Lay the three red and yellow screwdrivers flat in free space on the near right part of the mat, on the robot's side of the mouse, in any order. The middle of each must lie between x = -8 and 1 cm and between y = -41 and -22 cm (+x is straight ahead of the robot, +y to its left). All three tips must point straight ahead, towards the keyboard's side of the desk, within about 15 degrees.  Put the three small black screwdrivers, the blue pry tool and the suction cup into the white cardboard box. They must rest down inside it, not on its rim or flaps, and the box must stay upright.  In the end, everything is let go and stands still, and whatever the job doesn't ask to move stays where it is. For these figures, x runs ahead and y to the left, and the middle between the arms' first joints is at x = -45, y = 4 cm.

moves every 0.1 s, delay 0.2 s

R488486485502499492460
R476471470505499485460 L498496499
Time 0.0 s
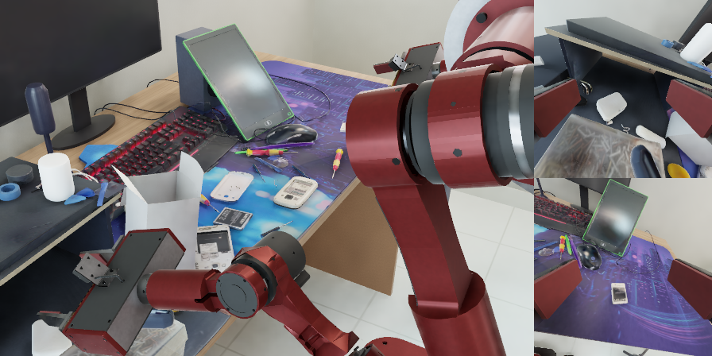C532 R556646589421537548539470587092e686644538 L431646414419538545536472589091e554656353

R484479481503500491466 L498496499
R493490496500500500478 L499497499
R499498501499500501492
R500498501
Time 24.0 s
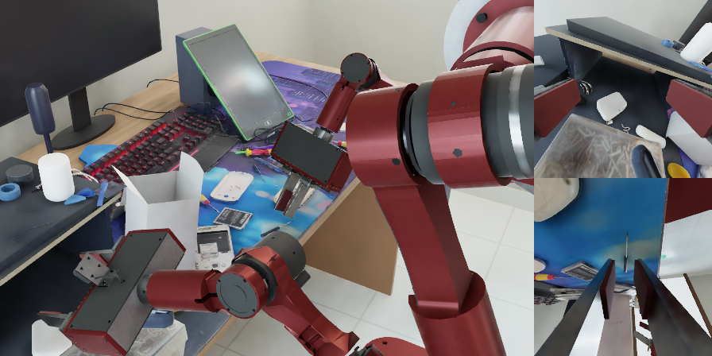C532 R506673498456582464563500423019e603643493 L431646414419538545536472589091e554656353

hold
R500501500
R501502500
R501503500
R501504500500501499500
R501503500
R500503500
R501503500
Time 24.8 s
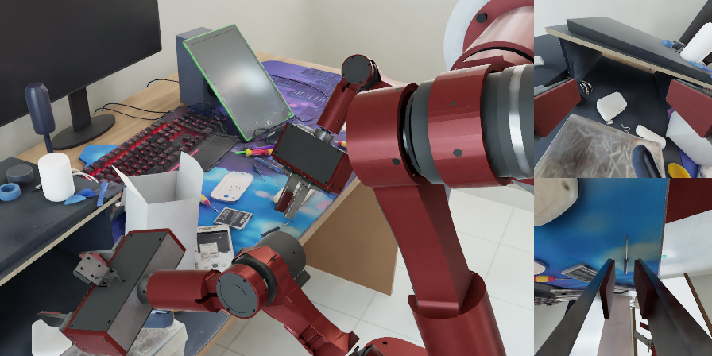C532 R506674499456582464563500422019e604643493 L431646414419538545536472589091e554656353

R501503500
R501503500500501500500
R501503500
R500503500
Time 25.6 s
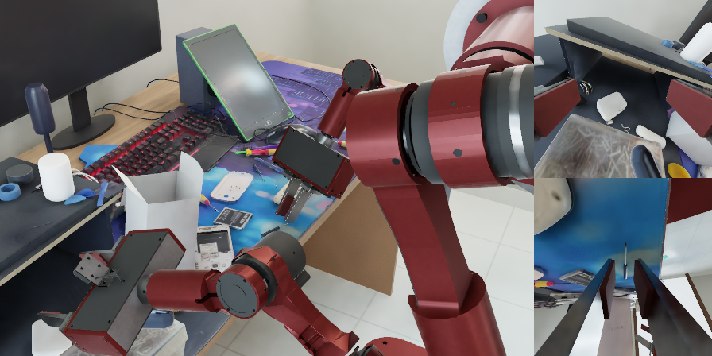C532 R506677499455582465562500422019e605643492 L431646414419538545536472589091e554656353

R500503500
R501503500
R500502500
R500502500
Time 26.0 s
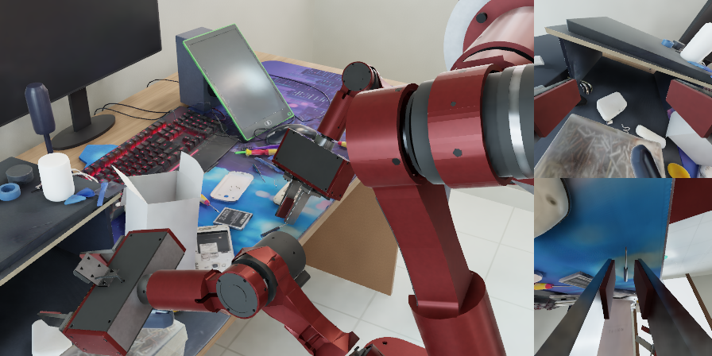C532 R506678499455582465562500421019e606643492 L431646414419538545536472589091e554656353

R500503500
R500503500
R500503500
R500503500
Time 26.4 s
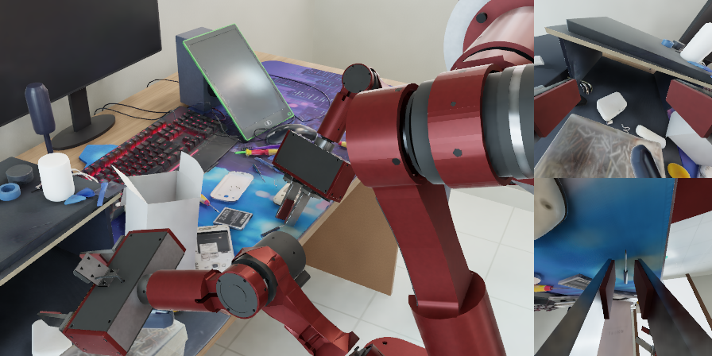C532 R506679499455582465562500421019e606643492 L431646414419538545536472589091e554656353

R500503500
R500503500
R500500500
R500500500
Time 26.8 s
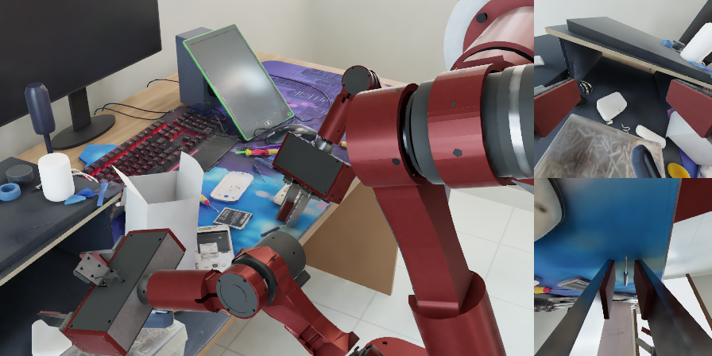C532 R506679499455582465562500421019e606644492 L431646414419538545536472589091e554656353

hold
R501500500
R501499500
hold
R501500500500500500481
R501500500500500500481
hold
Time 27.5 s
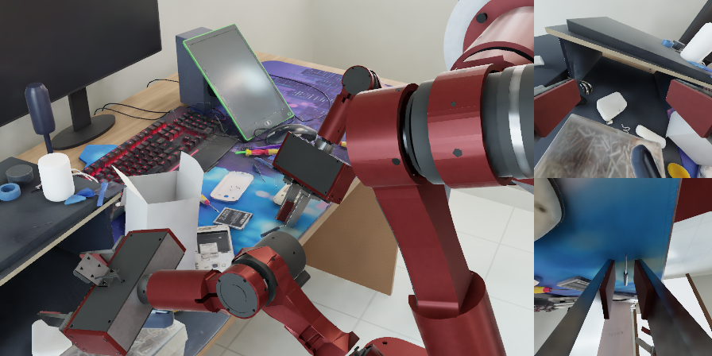C532 R506679499455582465562500421010e606644492 L431646414419538545536472589091e554656353

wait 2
R500483500
R500465500
R499452501503493504500
R499445500507487507500
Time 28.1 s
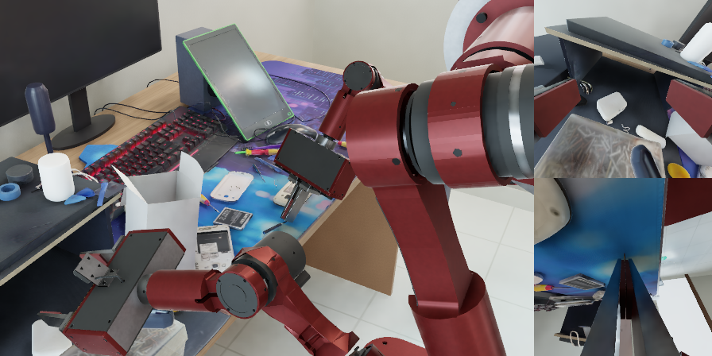C532 R507675499456583465562500422000e605643493 L431646414419538545536472589091e554656353

R498444501508485508500
R498444501508485508500
R499443501509485508500
R499444501509485508500
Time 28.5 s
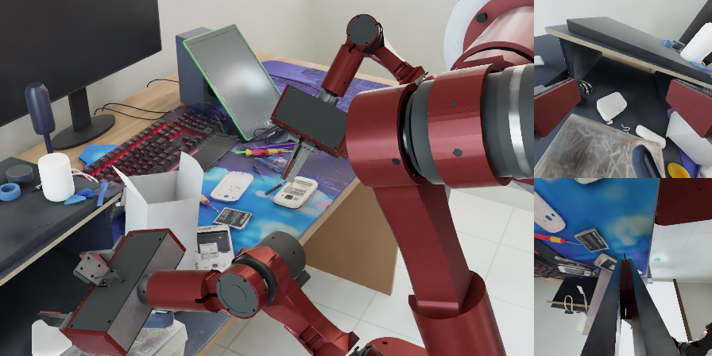C532 R507652499455582464575512435000e595640498 L431646414419538545536472589091e554656353

R499469500516472513500
R499491500523460519500
R500501502525458519500
R499500502525458519500
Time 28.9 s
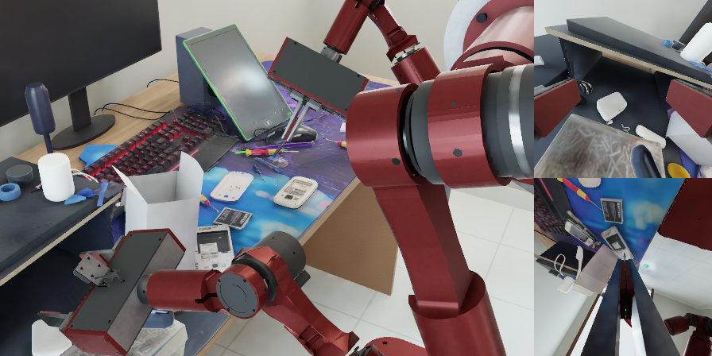C532 R507635498454581464588538472000e584637508 L431646414419538545536472589091e554656353

R500500503524458519500
R500500502524458519500
R500501502514477511500
R499501502503496502500
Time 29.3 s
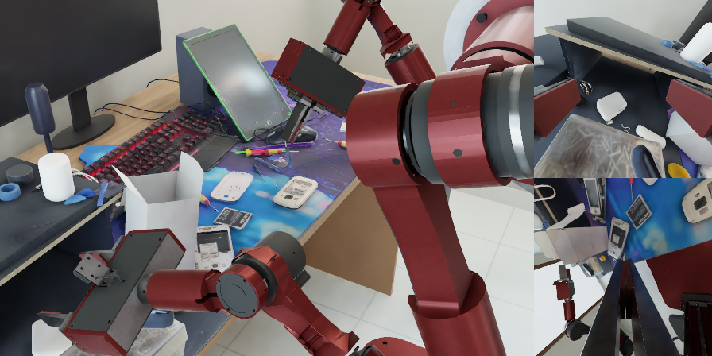C532 R507635498454581463567559545000e584641526 L431646414419538545536472589091e554656353

hold
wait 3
R498498500500499501500e499499499
R492496499502498502500e495497498
R484493497503496503500e489492496
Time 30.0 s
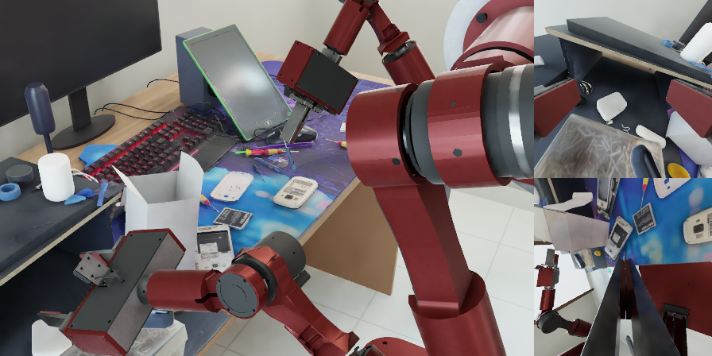C532 R506635499454581464557558557000e583640532 L431646414419538545536472589091e554656353

R477489496504493505500e484489494
R471486494506490506500e481485491
R466484492508489507500e477481489
R463481490509487508500e476478488
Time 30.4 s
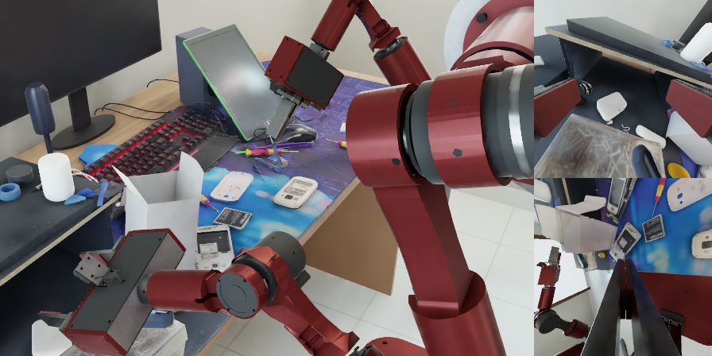C532 R499632498452580464549558565000e578637530 L431646414419538545536472589091e554656353

R462480487510485509500e475476486
R461479484511484509500e475474484
R463479481512483509500e476471483
R464479478514482509500e477470482
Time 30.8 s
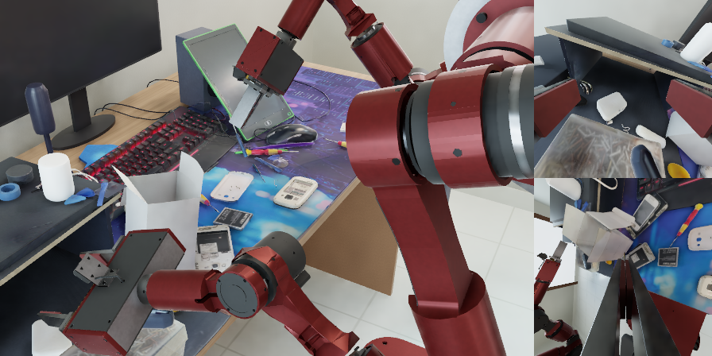C532 R483624493450579465526552581000e568627524 L431646414419538545536472589091e554656353

R467481476515482508500e479469481
R471482475515482508500e482470481
R475484474516481508500e485472481
R478487474516482507500e487473481
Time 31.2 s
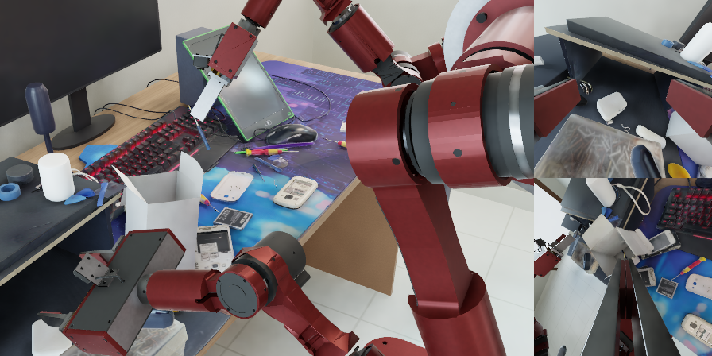C532 R468616485448580469496534594000e559615517 L431646414419538545536472589091e554656353

R482488474515483506500e489474482
R486491477513484505500e492478485
R489493480512486504500e494482486
R492494483510489504500e496485488
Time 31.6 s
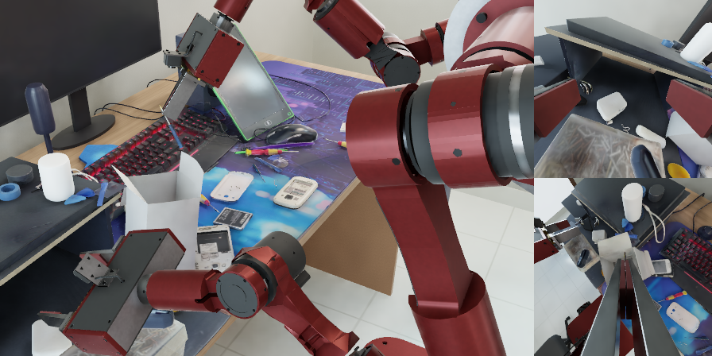C532 R459611474448581473467510594000e553604509 L431646414419538545536472589091e554656353

R495496487507492503500e498490491
R497498493504495501500e499494495
R499499498e499497499
hold
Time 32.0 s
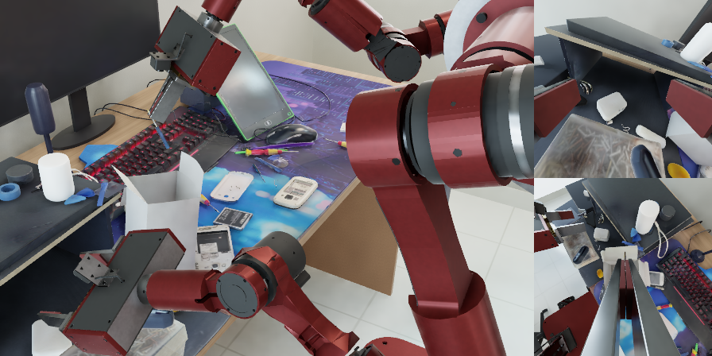C532 R456609468448582476454497588000e552598505 L431646414419538545536472589091e554656353

hold
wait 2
R498505500e500500499
R494519500501501497500e500500499
R489536500501501494500e499497498
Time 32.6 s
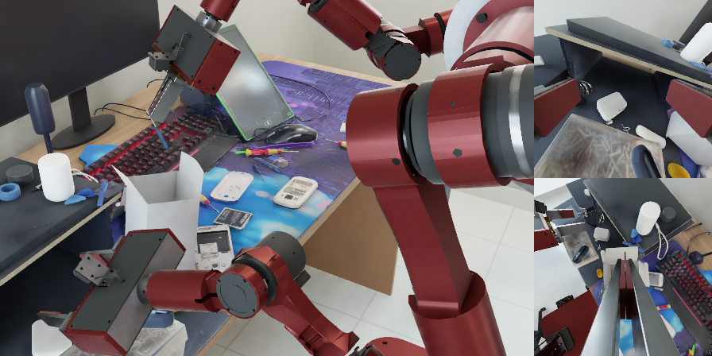C532 R455609468448582476453496588000e552597504 L431646414419538545536472589091e554656353

R488550499502501493500e500497498
R491561498503501492500e500497497
R496567498503500491500e500496497
R502567498503499491500e499496498
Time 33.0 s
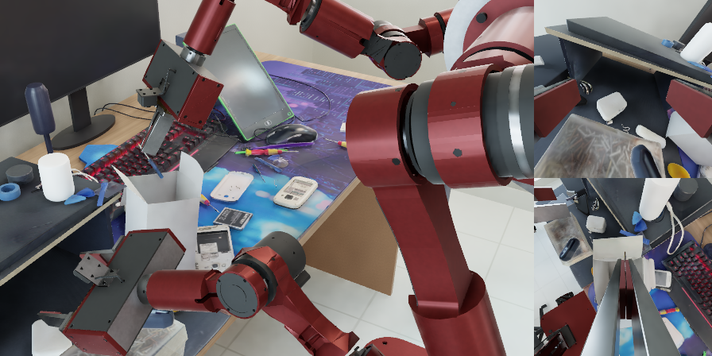C532 R451627467455587479454498589000e552597504 L431646414419538545536472589091e554656353

R507558497503499492500e499496498
R509546497503499494500e499497498
R506528498502499497500e500498499
R503511499e500499499
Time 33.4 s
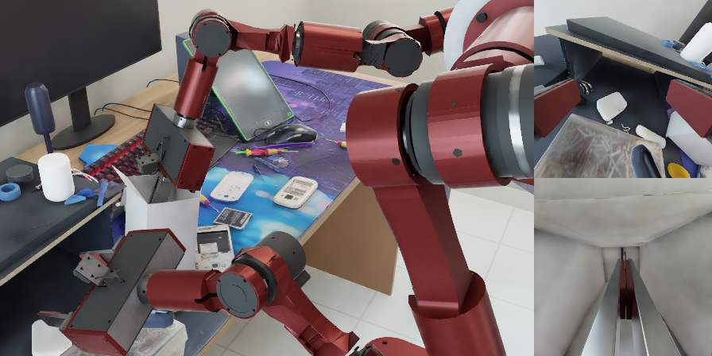C532 R452653466467593483453500588000e551596503 L431646414419538545536472589091e554656353

hold
hold
hold
hold
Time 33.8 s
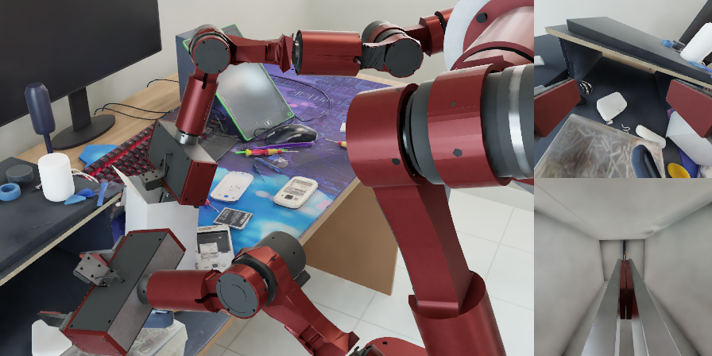C532 R454658466468593484452499588000e552596502 L431646414419538545536472589091e554656353

R500500500500500500514
R499500500500500500513
hold
hold
hold
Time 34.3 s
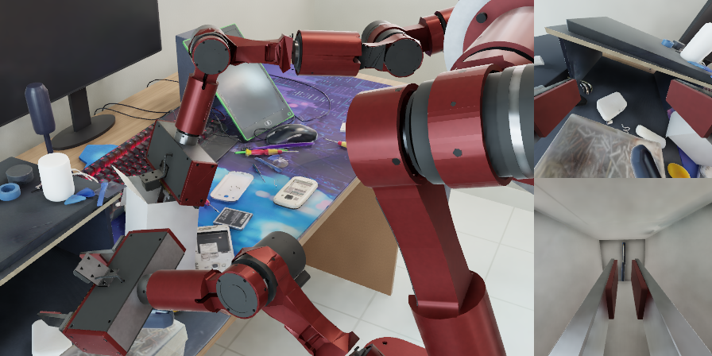C532 R453658466468593484452499588014e551596502 L431646414419538545536472589091e554656353

hold
R504476502
R507452504
R509445506
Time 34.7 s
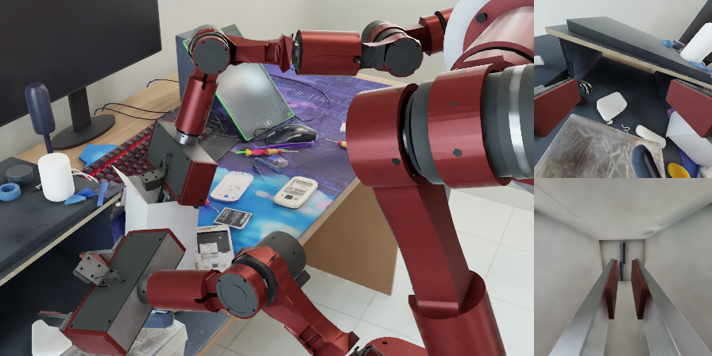C532 R454656466468593484452499588014e551595502 L431646414419538545536472589091e554656353

R510445507
R515454521505494501504
R519464536511489503500
R520468541514488503500e503508502
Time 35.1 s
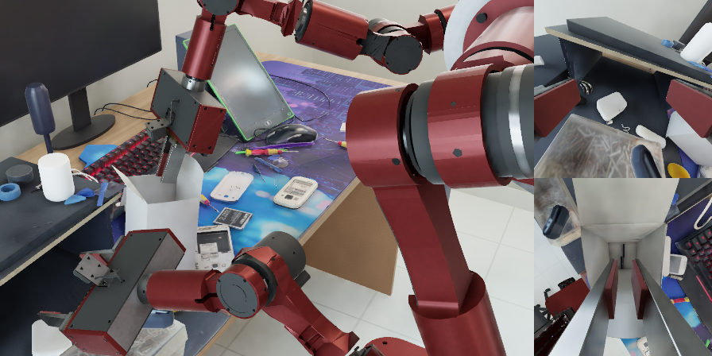C532 R458634469468594484450498586015e551595502 L431646414419538545536472589091e554656353

R519468540514488502500e500502502
R511482523515471502500
R502495505516454502500
R500500501517452502500
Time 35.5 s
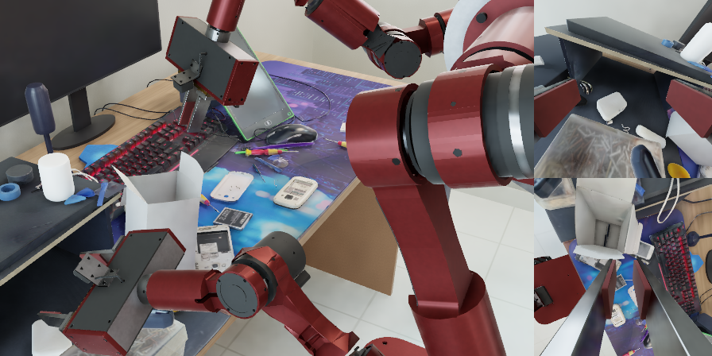C532 R466620485467594496431479569017e551597505 L431646414419538545536472589091e554656353

R499500501517452502500e498499508
R499500501510473501500e499499501
R500499500502495500500
hold
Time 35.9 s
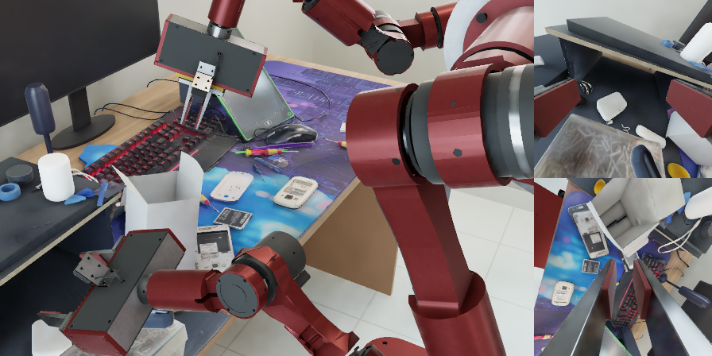C532 R466620486467594496406467504017e550597510 L431646414419538545536472589091e554656353

hold
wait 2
R500508510502500500500e502507503
R502530536509500500500e508523511
R509557566518499498500e517542519
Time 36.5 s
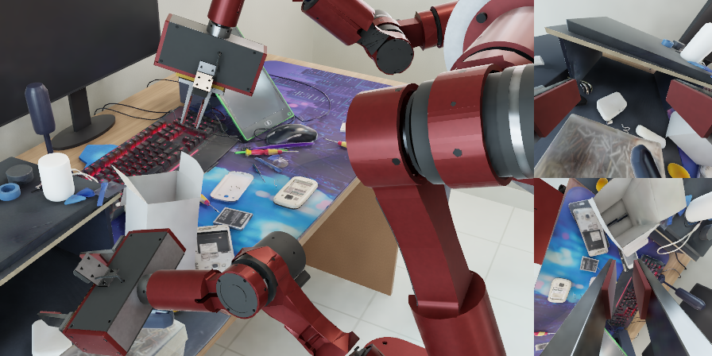C532 R466620486467594497406467501017e551598511 L431646414419538545536472589091e554656353

R522575584525497495500e527556523
R537584588529494491500e538563524
R551584583530491488500e548565523
R557573569527491487500e551557519
